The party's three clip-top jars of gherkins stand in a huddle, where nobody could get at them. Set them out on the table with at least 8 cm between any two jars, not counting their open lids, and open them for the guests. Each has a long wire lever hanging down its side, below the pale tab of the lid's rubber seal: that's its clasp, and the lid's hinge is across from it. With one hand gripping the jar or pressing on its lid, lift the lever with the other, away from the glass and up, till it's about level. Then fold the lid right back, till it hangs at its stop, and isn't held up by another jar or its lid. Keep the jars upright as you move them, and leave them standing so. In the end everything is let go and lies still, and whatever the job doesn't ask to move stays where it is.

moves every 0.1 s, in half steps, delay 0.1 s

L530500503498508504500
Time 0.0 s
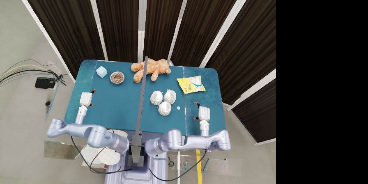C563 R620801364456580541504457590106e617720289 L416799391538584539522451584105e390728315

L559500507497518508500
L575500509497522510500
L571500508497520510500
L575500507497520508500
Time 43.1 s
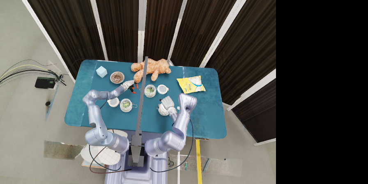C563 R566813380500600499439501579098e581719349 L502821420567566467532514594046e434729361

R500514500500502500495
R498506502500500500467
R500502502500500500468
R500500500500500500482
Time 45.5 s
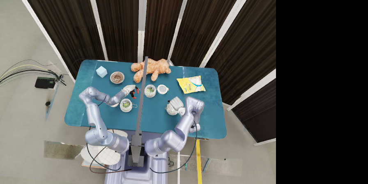C563 R584816381504600501431502572097e590719343 L503815405563570467535512593046e432719361

R494494503509520489500 L553498459500506502500
R496498502509522489500 L559500463500508500500
R496500500507518489500 L557502463500508500500
R496498500509518489500 L559504465498508500500
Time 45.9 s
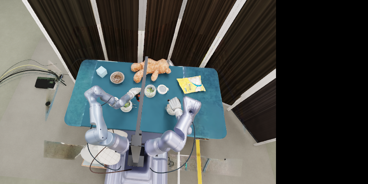C563 R584815381515599505443504582097e587725345 L515813397561571464540511591046e441719363

R494498501509520487500e488544503 L563506464498508500500
R496500500507520489500 L559506469500508500500
R498502498509520489500 L560510471500510498500
R498502498509520487500 L564514472498510498500
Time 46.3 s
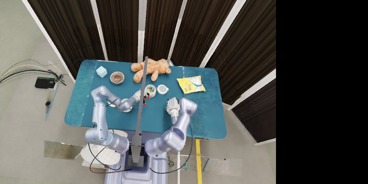C563 R583815381526596509455504589097e584732346 L527814390559571460545512588046e450721364

R496504498507520489500 L562516470498510498500
R498502500509520487500 L562520474498510498500
R496502500511520487500e479554492 L564526480496512500500
R496504498509518489500e481548490 L562524478496512498500
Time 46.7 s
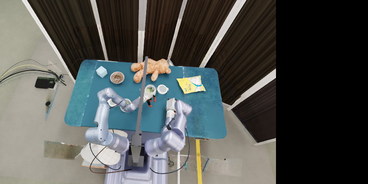C563 R583816381537592510469502595098e579742346 L539818387557570456551512585046e458725363

R498504498504510496464 L557528483496512498500
R500500498500504500464 L549532492496510498500
R500498500500500500481 L544528494498508498500
R500498502502500500481 L537524491498508498500
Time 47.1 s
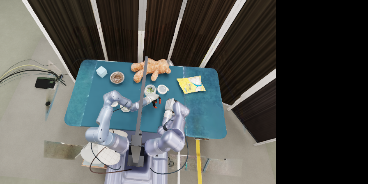C563 R583816381541591510475501597090e577747345 L550823386555568451557513581046e466731361

R500498502502500500481 L525514490498506500500
L518512494498504500500
Re513506491 L516514501498504500500
R500500500e515506491 L516514499498504498500
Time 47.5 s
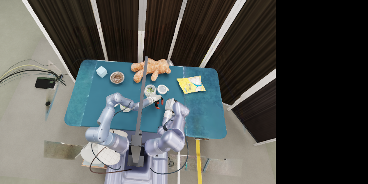C563 R583816381541591510474501597090e577747345 L555826386553567448559514579046e469734359

L516512497500506498500
L512512497
R498502502 L510512499
L512510499498502500500
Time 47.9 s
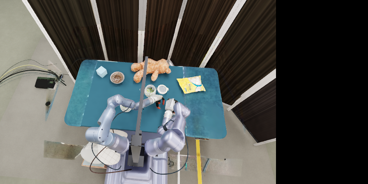C563 R583816381541591510475500597090e579748344 L557828386552567447561513578046e471737358

L512508495
Re513504491 L508504495
Re511504493 L503502494
L504500496
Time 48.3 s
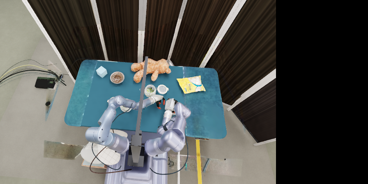C563 R583816381541590510474501597090e580748343 L558830387552567446562514577046e472739357

L504500498
hold
hold
hold
